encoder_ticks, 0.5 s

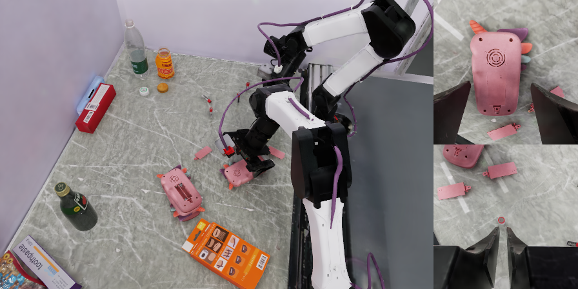R joints -28 68 29 -50 -57 -88, 191 -265 72, 40 74 -54, 88 -48 0, 12. L joints -66 134 111 -75 -28 -110, 223 -67 41, 39 31 -87, 67 -75 3, 85. Camera 216 461 850, 10 -58 -81, -98 -19 1
1731,2819,2374,1483,1400,1045,12,1300,3577,3308,1195,1727,796,85

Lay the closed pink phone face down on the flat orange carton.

1731,2819,2374,1483,1400,1045,11,1299,3597,3290,1212,1721,801,86
